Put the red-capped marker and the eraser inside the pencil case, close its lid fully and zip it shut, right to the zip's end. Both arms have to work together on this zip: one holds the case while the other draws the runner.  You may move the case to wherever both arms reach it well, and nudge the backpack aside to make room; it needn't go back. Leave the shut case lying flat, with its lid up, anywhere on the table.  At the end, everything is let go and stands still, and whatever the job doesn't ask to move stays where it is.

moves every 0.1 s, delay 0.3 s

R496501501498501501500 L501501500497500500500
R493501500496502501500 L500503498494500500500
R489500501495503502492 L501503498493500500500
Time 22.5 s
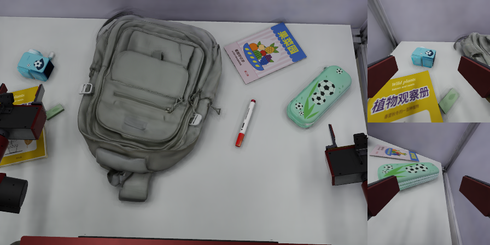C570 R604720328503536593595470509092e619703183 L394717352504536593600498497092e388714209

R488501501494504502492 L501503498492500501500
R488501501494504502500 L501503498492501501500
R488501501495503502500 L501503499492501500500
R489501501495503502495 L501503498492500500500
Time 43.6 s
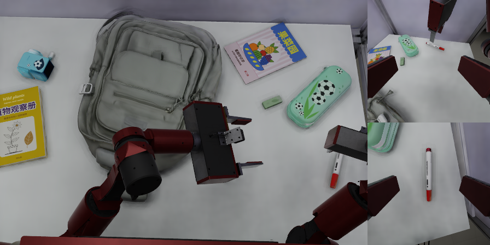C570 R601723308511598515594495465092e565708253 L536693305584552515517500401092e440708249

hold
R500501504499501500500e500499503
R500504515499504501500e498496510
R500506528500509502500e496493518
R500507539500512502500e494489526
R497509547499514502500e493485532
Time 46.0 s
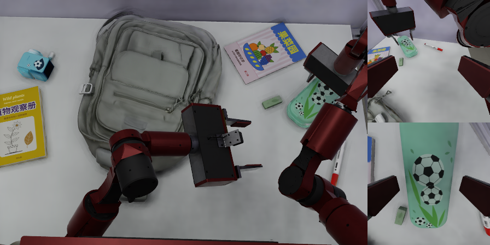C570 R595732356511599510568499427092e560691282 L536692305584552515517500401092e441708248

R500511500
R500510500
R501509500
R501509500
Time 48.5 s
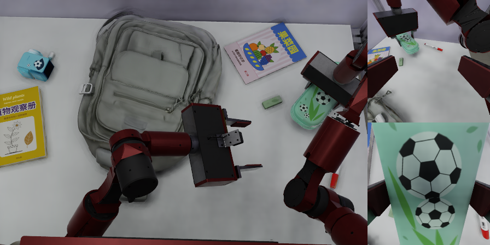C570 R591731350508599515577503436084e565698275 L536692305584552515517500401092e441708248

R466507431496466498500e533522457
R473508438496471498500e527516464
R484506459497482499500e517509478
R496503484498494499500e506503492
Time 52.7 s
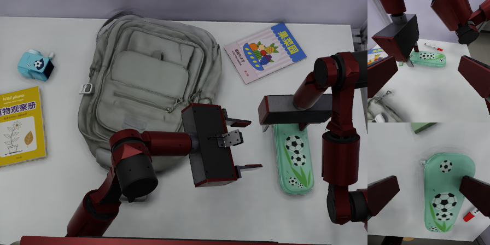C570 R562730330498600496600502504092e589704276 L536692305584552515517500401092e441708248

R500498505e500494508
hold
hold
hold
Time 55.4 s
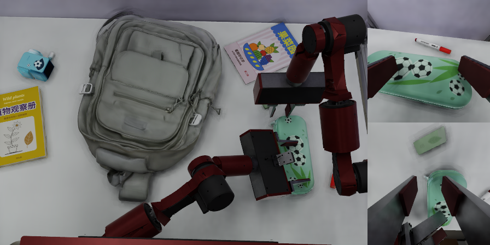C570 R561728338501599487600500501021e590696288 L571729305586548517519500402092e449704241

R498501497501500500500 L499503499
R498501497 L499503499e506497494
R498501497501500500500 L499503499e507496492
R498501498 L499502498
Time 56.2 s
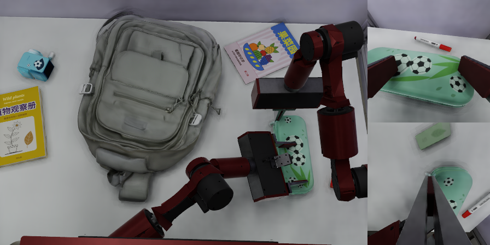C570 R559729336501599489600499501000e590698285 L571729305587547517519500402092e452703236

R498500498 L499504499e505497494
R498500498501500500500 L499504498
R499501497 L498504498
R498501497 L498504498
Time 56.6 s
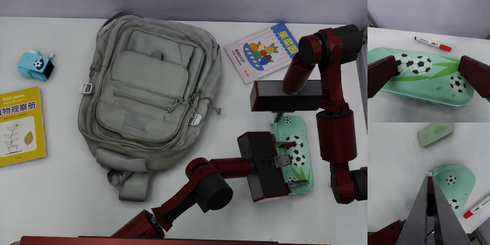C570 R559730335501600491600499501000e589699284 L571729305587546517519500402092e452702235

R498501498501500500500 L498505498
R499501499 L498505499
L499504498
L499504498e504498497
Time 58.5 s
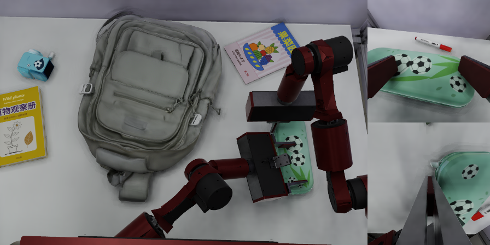C570 R557736330501599487600500502000e589702279 L571729305588545518520500402092e453702234

R503507506 L498505498
R502500511 L499505498e504497497
R501498512 L499504498e504497497
R498499512 L498504498
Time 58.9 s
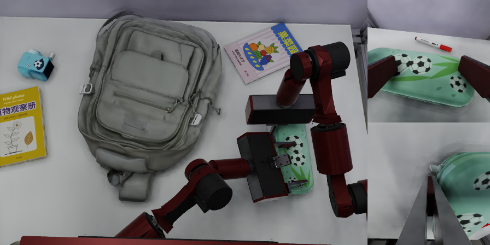C570 R558741330501599486600500502000e589703278 L571729305588545518520500402092e453702233

R496499513 L498505498
R497499510 L499505497
R502500509 L499505497
R506501510 L498505498
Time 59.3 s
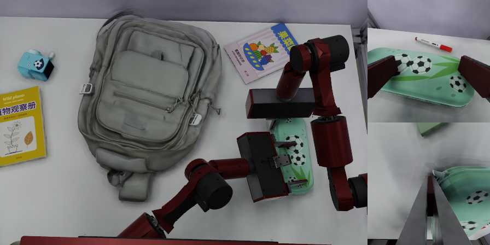C570 R558741334501599486600499502000e589701281 L571729305588545518520500402092e454701233

R507500511 L498505498
R508500510502500500500 L499505498
R510500510 L499504497
R508500507502500500500 L498504498
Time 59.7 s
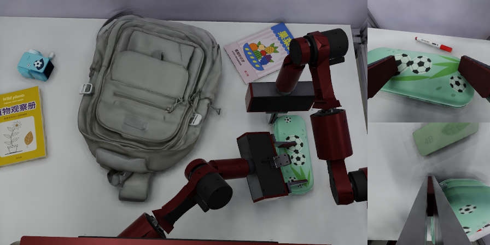C570 R558741338501599486600500503000e589699284 L571729305588545518520500402092e454701233

R509501505502503500500 L498505498
R512502504502506500500 L499505497
R509501502501504500500 L499505498
R508500501501508500500 L498505498
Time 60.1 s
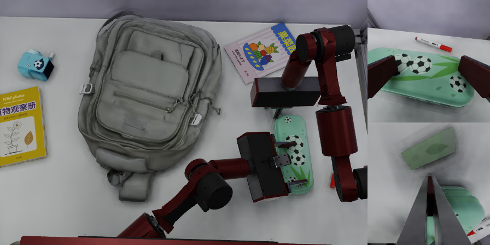C570 R562741342500599489600500501000e592699285 L571729305588545518520500402092e454701233

R510500502502514500500 L498504497
R512501502502508500500 L499504497
R514501501502501500500 L499505498
R511500501 L498505498
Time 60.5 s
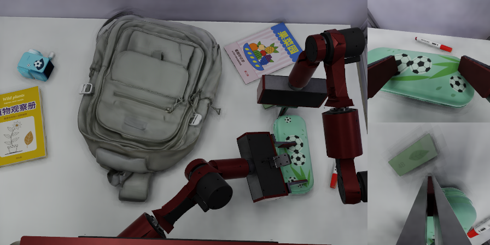C570 R566741343499600492599500489000e594700283 L571729305588545518520500402092e454701233

R510500501501506499500 L498505498
R512501502501512499500 L499505498
R509501500500516500500 L499504498
R504500498499518501500 L499504498
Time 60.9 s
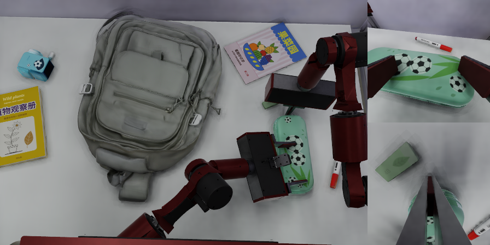C570 R571741344499600494599500483000e596701282 L571729305588545518520500402092e454701233

R504499498499518500500 L498505497
R507500499500518500500 L498505497
R507500498500518501500 L499505498
R508500497499518501500 L499505498
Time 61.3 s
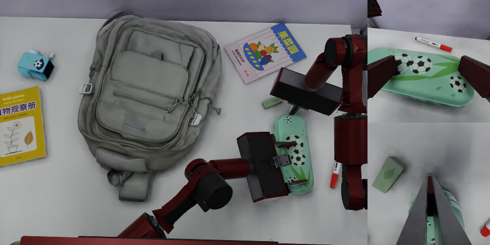C570 R574741344497600495591500459000e595702280 L571729305588545518520500402092e454701233

R508500497499518500500 L498504498
R507500496499518500500 L498504498
R506500496499519501500 L499505498e504498498
R506500495500519501500 L499505498e503498498
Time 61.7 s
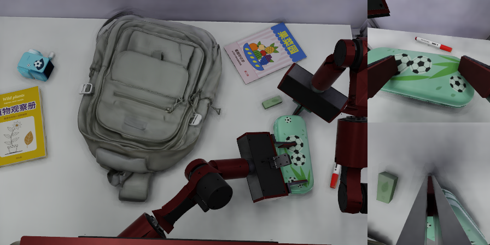C570 R578741343495600495574500432000e594703278 L571729305588545518520500402092e454701233

R506500494500518500500 L499504498
R506500494499518500500 L498505498
R505499494499518501500 L498505498
R504499493500518501500 L498505498
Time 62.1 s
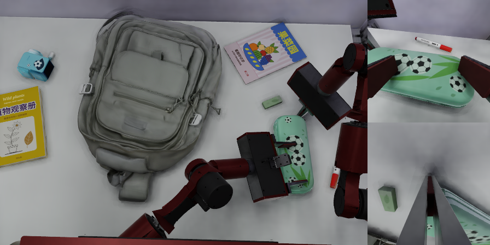C570 R580741342493600496554501416000e592704275 L571729305588545518520500402092e455701232

R504500493500518501500 L498505498
R504500492500518501500 L499504498
R503499492500518500500 L499505498
R502500492499518500500 L498505498
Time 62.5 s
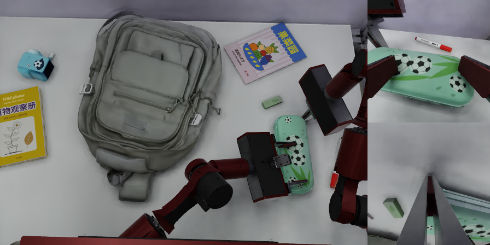C570 R583741339491600498524501403000e589706272 L571729305588545518520500402092e455701232

R501500492499518501500 L498504498
R501499491500518501500 L499504498
R500499488500511501500 L498505498
R499498486500504500500 L498505498
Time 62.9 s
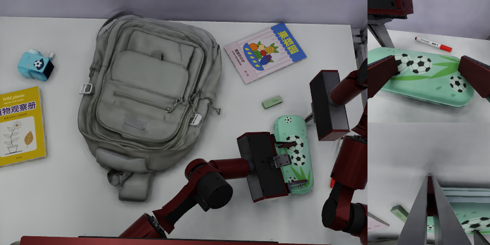C570 R585740336490600500499500400000e586707268 L571729305588545518520500402092e455701232

R500499490 L499505498
R500500490 L498505498
R500500487 L498504498
R500500486 L499504498
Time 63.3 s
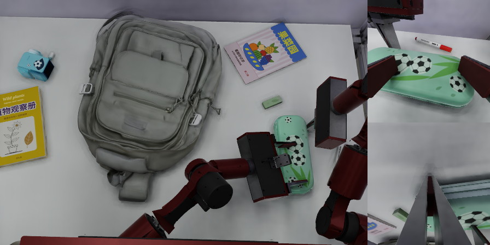C570 R585740331490599502485501401000e583708264 L571729305588545518520500402092e455701232

R500500486 L499505498
R499500485 L498505498
R499500485 L498505498
R500501485 L499504498
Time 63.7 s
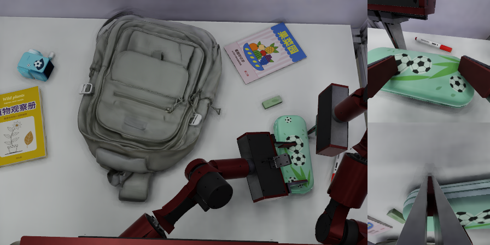C570 R585739326491600503484501401000e583710260 L571729305588545518520500402092e455701232

R500501485 L499504498
R500501485 L498505498
R505500492 L498505498
R511500499 L498505498
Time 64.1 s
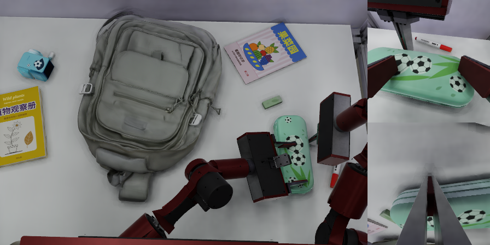C570 R586739321491600503483502401000e582711256 L571729305588545518520500402092e455701232

R510500501 L499504498
R504501506 L499504498
R500500512 L498505498
R500500514 L498505498
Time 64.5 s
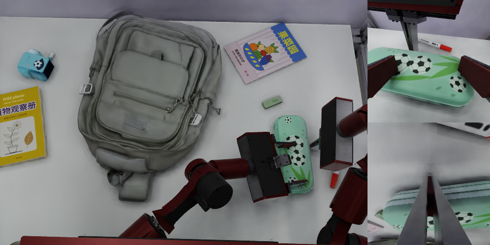C570 R587739318490599502485501401000e583712254 L571729305588545518520500402092e455701232

R500500513 L499504498
R495502508 L499504498
R489505503 L498505498
R488506501 L498505498
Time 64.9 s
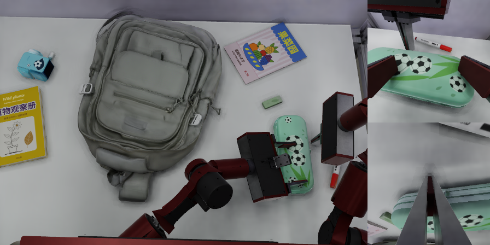C570 R588740323489599502485500401000e584711257 L571729305588545518520500402092e455701232

R493503494 L498505498
R499500488 L498504498
R500499486 L499504498
R500500486 L499505498
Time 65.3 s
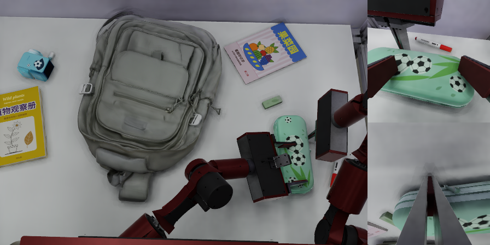C570 R585741324490600502484501401000e582711257 L571729305588545518520500402092e455701232

R499500490 L499505498
R501500490 L499505498
R503501486 L498504498
R503501485 L498504498
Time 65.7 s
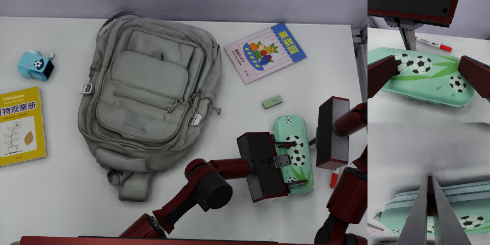C570 R585741319491600503483501401000e582712253 L571729305588545518520500402092e455701232

R503501485 L499505498
R502501489 L498505498
R501500489 L498504498
R501500486 L499504498
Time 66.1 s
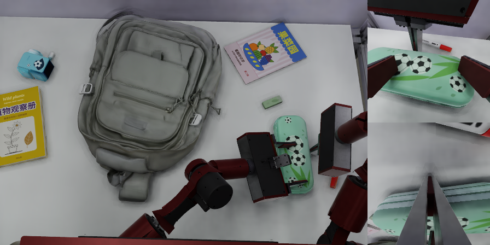C570 R586741314490599503483502401000e582713249 L571730305588545518520500402092e455701232

R501501485 L499505498
R501501485 L498505498
R500501489 L498504498
R500501489 L499504498
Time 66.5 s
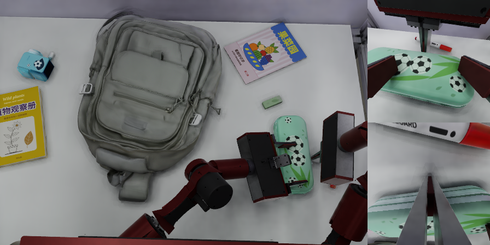C570 R587741309490599503483501401000e582714245 L571730305588545518520500402092e455701232

R500500487 L499505498
R500500485 L498505498
R500501485 L498504498
R500500490 L499504498
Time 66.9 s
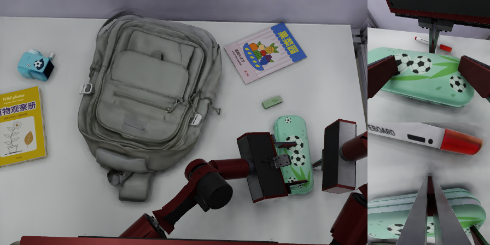C570 R587741303491600503483501401000e583715240 L571730305588545518520500402092e455701232

R502500497 L500499500
R504500501 L501493501
R505499502 L501491501
R505499502 L501489501
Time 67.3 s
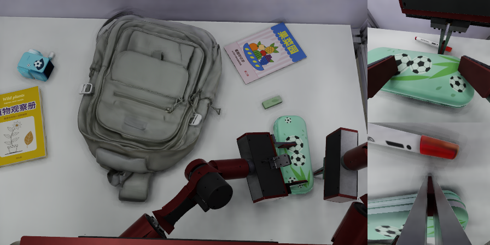C570 R587741300491600503483501401000e583715237 L571729305588545518520500402092e455701232

R506499503 L502487502
R505499502 L503488503
R503499505500498496500 L496495503499502503500
R501499508500497492500 L489500504499504505500
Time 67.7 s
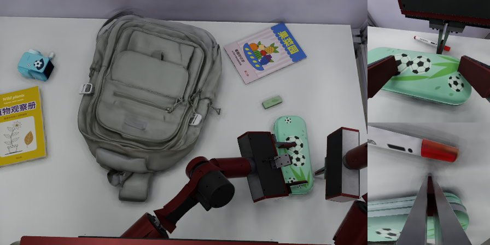C570 R589741300490599502484500401000e584715238 L571727304586548516519499402092e456699233

R500499509501496491500 L487501505500504506500
R500500506501497494500 L492501504500502504500
R500500505500498495500 L492501503500502504500
R501500505500498494500 L488502504499503505500
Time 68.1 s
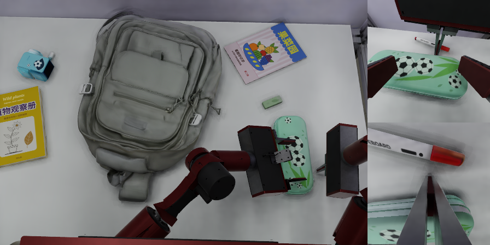C570 R589741302497600501488501401000e585715240 L569725305585552513515499401092e457699235

R500499506500498494500 L487502505499503506500
R500499506500498494500 L487502505500504506500
R500500505500498495500 L490501504500503504500
R500500505500497494500 L490502504500503505500
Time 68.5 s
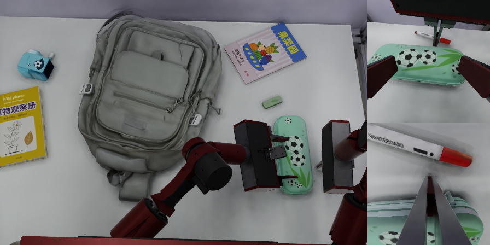C570 R590741305506600502491502400000e585715242 L564726307581558509511500401092e457699239

R500499506501497493500 L488503504500503506500
R501499507501497493500 L487503505500503506500
R501500506500498494500 L488503504499503505500
R500500504500499495500 L492502503499502504500
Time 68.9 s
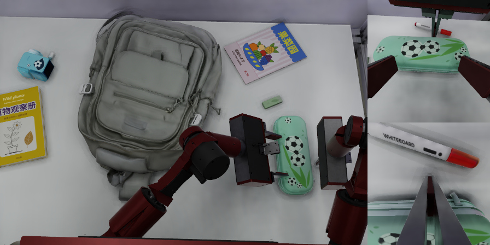C570 R590740307516599503496503400000e586715244 L559728309575565505506500400092e456698245

R500499504500498496500 L498505501
R500499504500498496500 L500508501
R500499504500498495500 L500509500e495503503
R500500504500498496500 L500508500
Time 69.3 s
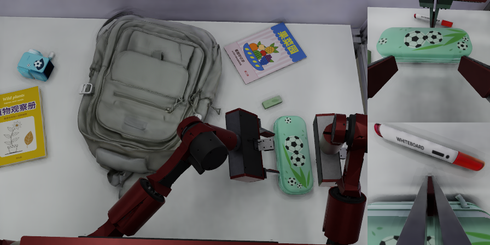C570 R590740309523597503498503400000e586715245 L555729310572570502503500400092e456698248

R500500504500498497500 L501507500
R500500503500499497500 L501506500
R500499503500499497500 L500505500
R500499503500499497500 L500505500500501500500
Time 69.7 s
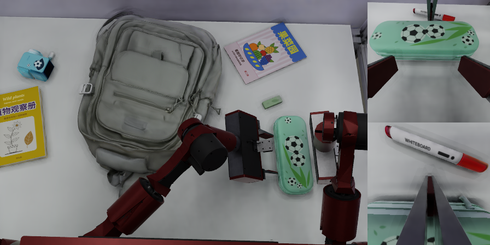C570 R590740311529596504501503400000e586715247 L555732311572570502503500400092e455699249

L501505500
L501504501
L500503500
L500503500
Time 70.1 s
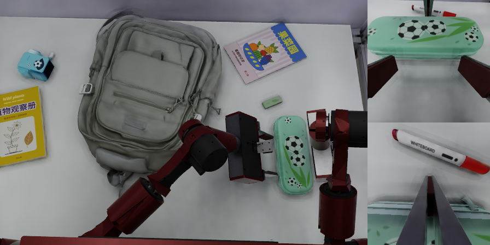C570 R590740312533594504503503400000e586715248 L556734310572570502502500400092e454699250

L501504500
L501504500
L500503500
L500503500
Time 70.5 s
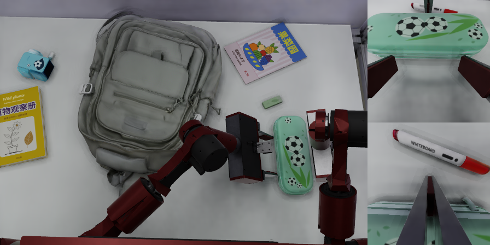C570 R590740312534594504503503400000e586715248 L556736311572570502502500400092e454699250

L501503500
L501503500
L500503500
L500503500
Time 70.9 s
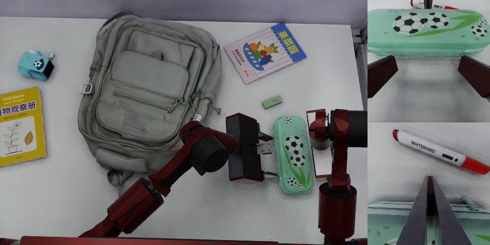C570 R590740312534594504503503400000e586715248 L556737311572570502502500400092e454699250

L500503500
hold
hold
hold
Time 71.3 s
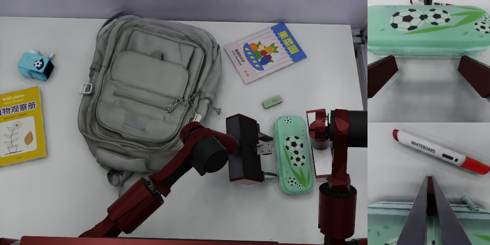C570 R590740312534594504503503400000e586715248 L556738311572570502502500400092e454699250

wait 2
R499500500
R498501499
R497500499
R496500499
hold
R498500500
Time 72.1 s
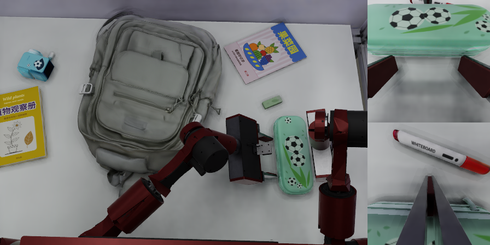C570 R590740312534594504503503400000e586715248 L556739311572570502502500400092e454699250

R498500500
R497500499
R497500499
R498500500
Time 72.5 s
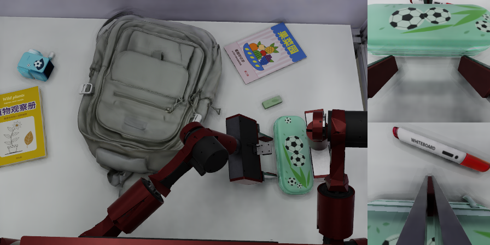C570 R589740312534594504503503400000e586715248 L556739311572570502502500400092e454699250

R498500500
R497500500
R496500499
R497500499
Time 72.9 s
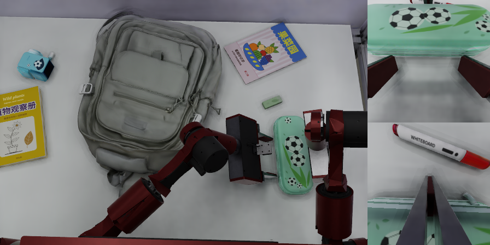C570 R588740312534594504503503400000e585715248 L556739311572570502502500400092e454699250

hold
R498500500
R497500499
R496500499
